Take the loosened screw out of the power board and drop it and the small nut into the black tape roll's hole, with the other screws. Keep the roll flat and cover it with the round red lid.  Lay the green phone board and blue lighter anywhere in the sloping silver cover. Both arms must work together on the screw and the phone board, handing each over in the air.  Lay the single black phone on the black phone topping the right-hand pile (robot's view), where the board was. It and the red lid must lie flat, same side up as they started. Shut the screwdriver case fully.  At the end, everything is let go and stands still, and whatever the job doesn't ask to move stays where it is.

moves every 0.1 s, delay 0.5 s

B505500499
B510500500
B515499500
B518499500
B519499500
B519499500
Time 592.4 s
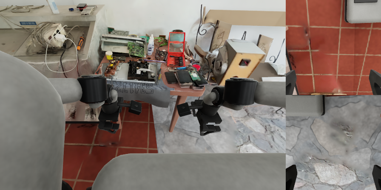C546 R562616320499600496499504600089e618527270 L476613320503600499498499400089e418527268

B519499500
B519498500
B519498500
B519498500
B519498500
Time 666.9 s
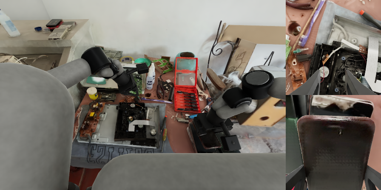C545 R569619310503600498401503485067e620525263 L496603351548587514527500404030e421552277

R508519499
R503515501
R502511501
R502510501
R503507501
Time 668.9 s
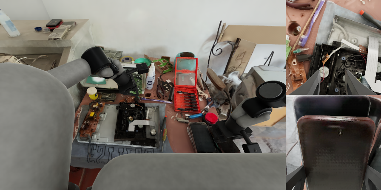C545 R587628308506600497402505482068e621524259 L496603351548587514527500404030e421552277

hold
hold
R500488500
R500476500
R499466509500506501500
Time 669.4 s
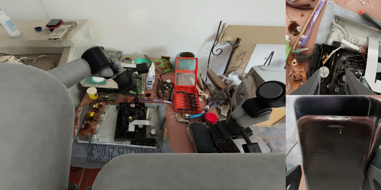C545 R587628308506600497402505482078e621523258 L496603351548587514527500404030e421552277

R499463519500512501500
R501474534499525503500
R501486544498535505500
R498492549498539506500
R496492548497539506500 Le499492501
R497491549497539506500 L512502497e504497506
R497492548497539506500 L523503496
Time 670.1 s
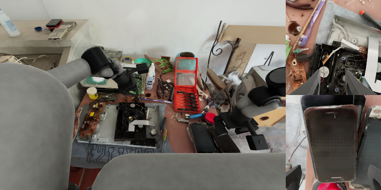C545 R587617311503600493400503495078e620520258 L496603351548587514527500404030e421552277

R497492548497538506500 L544506492
R496492548497538507500 L558508490
R496493542497535508500 L568508488
R495495537497532510500 L570508489
R495497531498532517500 L573508487
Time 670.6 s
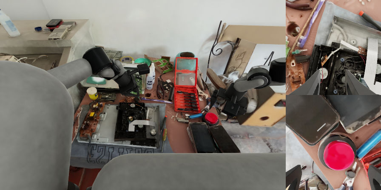C545 R587614334487599491421495561078e619524266 L498604350548587514528500404030e423553279

R495497527500532523500 L574509486
R498502522499531524500 L572512486
R500504522499532524500 L571515487
R499502524500532525500 L560523491
R498502523500531525500 L550529494e540508503
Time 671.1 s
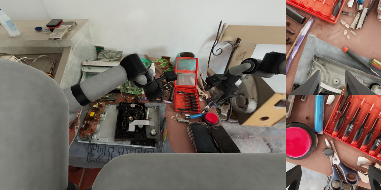C545 R586611354473596498468493595078e617529273 L523608346547587514528501404030e437564289

R500503523499532524500 L532527498e524502502
R499503523499532525500 L521519498
R498502524499531525500 L511508500
R498503523499531525500 L507502498
R498503523500531525500
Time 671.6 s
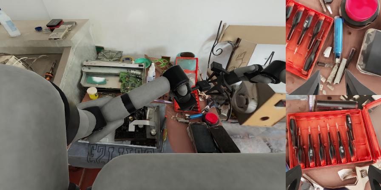C545 R583610369439574528534492594078e618536273 L558618341548587514528501404030e465577296

R497503523501531525500
R493503523501528525500
R494503523500527524500
R496507529500515514500
R496511535500504505500
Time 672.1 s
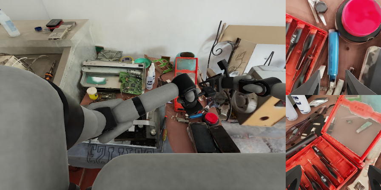C545 R584611381438549561575514564078e618544273 L565625341548587514528500404030e472578296

R500511532 Le498494503
R496503527 Le498494504
R495498516
R495496506 L498500502
R496496501
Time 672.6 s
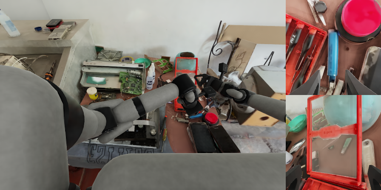C545 R584615396460530587586545525078e613558276 L565625341548587514528500404030e472578296

R497496501
R498496501
R498496501
R499497501
R500497501
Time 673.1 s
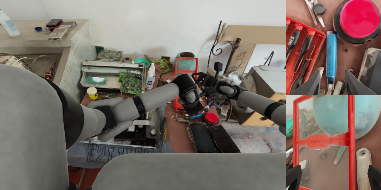C545 R584618404460529587586545524078e606564283 L566625341548586514527500404030e472577297

hold
hold
hold
hold
L501507500500501500500
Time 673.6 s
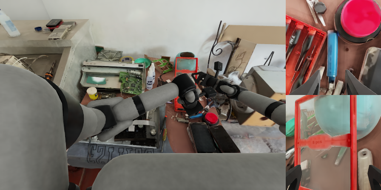C545 R583618404459529587585546525078e606564283 L565625341548587514527500404030e472576297

L502515501500502500500
L505521500
L509521501
L512514500
L513509496
L510506497
L508505497
L506503498
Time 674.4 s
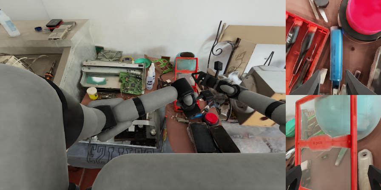C545 R583617404459529587585546525078e606563284 L565632343547587514527501404030e472576297

L505500497
L504499497500502499486
L504499497500502499486
L503499497500501500493
L502499497
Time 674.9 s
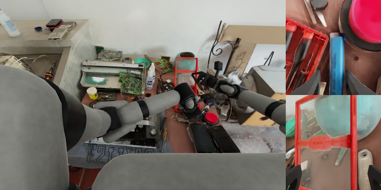C545 R583617404459529587585546525078e606563284 L568636343548587514527501404030e476577297

L502498498
L502499499
L501500499500500500490
L501499499500500500490
L500500499500500500491
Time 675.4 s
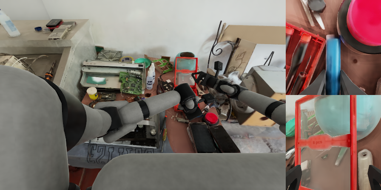C545 R583617404459529587585545525078e606563284 L569636343548586514526501403017e476577297

L500500500500500500492
L500500500500500500492
hold
hold
hold
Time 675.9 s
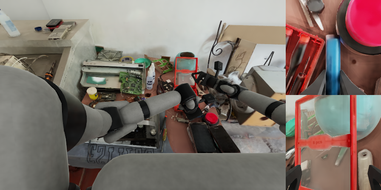C545 R583617404459529587585545525078e606563284 L570636343548586514526501403016e477577297

hold
L500492500
L500484500
L500477501
L500473502
L497465504
L496458503
L481459508501497500490
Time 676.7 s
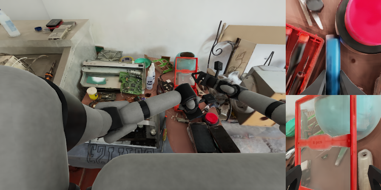C545 R583617404459529587585545525078e606563284 L570635342548587514526501403016e476577297

L468466510500495500490
L448485516500492501490
L440496517500491501490
L435501516500491502490
L436501515500491501490e453491489
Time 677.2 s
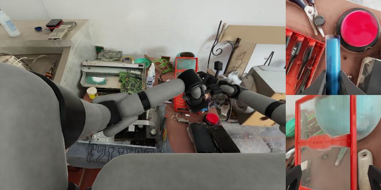C545 R583617404459529587585545525078e606563284 L569619342549586513525500403016e474574299

L438499515500491501490e454487488
L437498517501491501490
L439495518501491501490
L440497514500491500490
L440499512499492500490
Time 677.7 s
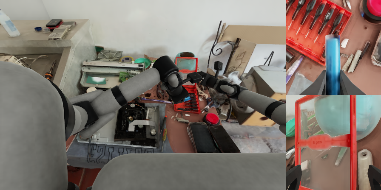C545 R583617404459529587585545525078e606563284 L545611348547586519537500407016e457572296

L440498513499492500490e465478481
L440497517500491501490e469476483
L440497521501491501490
L444496528502487501490
L445499532502482501490
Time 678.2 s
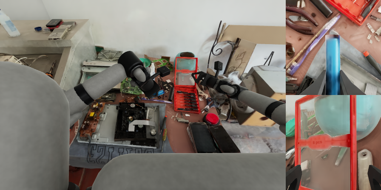C545 R583617404459529587585545525078e606563284 L515610355543586526551501414016e438567289

L452500537504477500490
L457503539505474500490
L464504543506474499490
L469504544505474499490
L471506543505475499490
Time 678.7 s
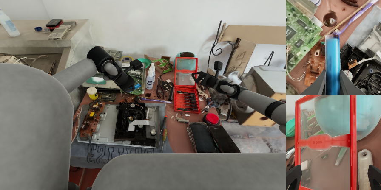C545 R583617404459529587585545525078e606563284 L488608365537586535565502424016e427560282

L475508541506477499490
L487513525504487499490
L497517511501496499490
L499510504
L499503502e504505499
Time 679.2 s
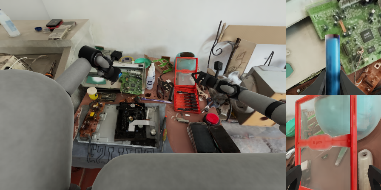C545 R583617404459529587585545525078e606563284 L467609385518582554590508458016e433569284

L499497502e503504499
hold
hold
L501498500
hold
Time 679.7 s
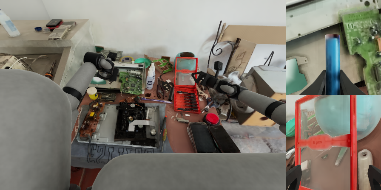C545 R583617404459529587585545525078e606563284 L460616395506580560597509478016e441574289

hold
hold
hold
hold
hold
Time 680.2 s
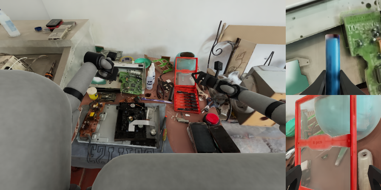C545 R583617404459529587585545525078e606563284 L459616396506580560597510478016e442575289

L502506503
L505512505
L504517506
L503518504
L501515503e508508499
L500512502e507508499
L502511501
L500509501
L499505501
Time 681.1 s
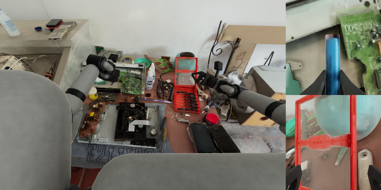C545 R583617404459529587585545525078e606563284 L461620397507580560597509478016e444576289

L500503500
hold
hold
hold
hold
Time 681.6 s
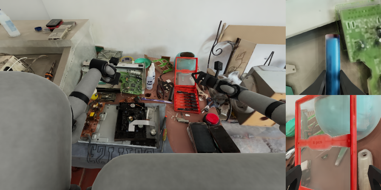C545 R583617404459529587585545525078e606563284 L461625398507580560597509478016e446578289

hold
L500500501500500500514
hold
L500500500500500500496
L501500500501500500489
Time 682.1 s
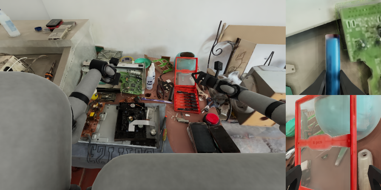C545 R583617404459529587585545525078e606563284 L461625398507579560597509478016e446578289

L500499500501500500494
hold
hold
hold
L500500500500500500510
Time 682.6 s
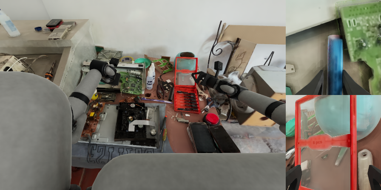C545 R583617404459529587585545525078e606563284 L461626398506579560597509478020e446578289

L500501500500500500510
L499500500500500500507
hold
hold
hold
L500488497
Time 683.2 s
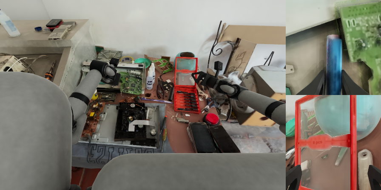C545 R583617404459529587585545525078e606563284 L461626398507579561597509478023e446578289

L500477493
L506465487500502501500
L509458482500504501500
L531472477501519502495
L548490473501532504495
L557502469500538505491
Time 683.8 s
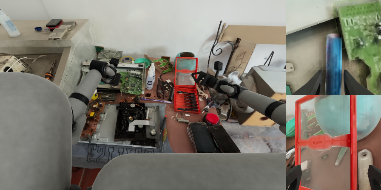C545 R583617404459529587585545525078e606563284 L461625397507579560597509478027e446578289

L553497473502537505494
L555491476503537504491
L558493475503537504495
L559494474503538504494
L560494474503538504500
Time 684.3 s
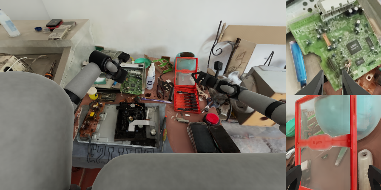C545 R583617404459529587585545525078e606563284 L479612385524580555584511447021e437572285

L560497478503537504500
L563502480502538503500
L566511486501524502494
L567517492501510501494
L564523495500504499500
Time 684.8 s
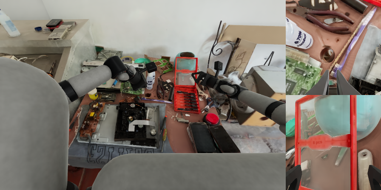C545 R583617404459529587585545525078e606563284 L509612371550581532530518406008e434559288

L556526498
L540521500
L530514499
L517505500
L507501500
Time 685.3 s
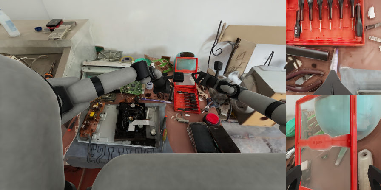C545 R583617404459529587585545525078e606563284 L539617364555583511488522403000e448559298

L502499500
hold
hold
R497502506 L505509501
R494505512500499500500 L509518501
